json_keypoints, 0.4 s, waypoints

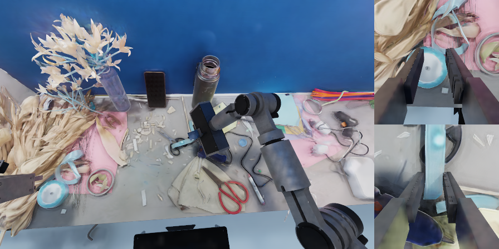R 524 -46 32, 9 30 -95, 93 30 19, 18. L 391 411 138, 29 1 -96, 2 -100 -1, 21. Camera 306 22 622, 43 -8 -90, -7 -100 6
{"right": {"points": [513.0, -82.4, 145.3, 506.4, -51.8, 27.9, 542.3, -40.1, 35.2]}, "left": {"points": [356.3, 409.8, 253.1, 391.3, 391.1, 138.0, 390.4, 431.9, 138.4]}}

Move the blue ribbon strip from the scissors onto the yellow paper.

{"right": {"points": [512.9, -81.6, 169.6, 515.4, -48.5, 53.9, 534.0, -42.4, 57.7]}, "left": {"points": [356.4, 409.7, 253.1, 391.3, 391.4, 138.0, 390.6, 431.4, 138.4]}}
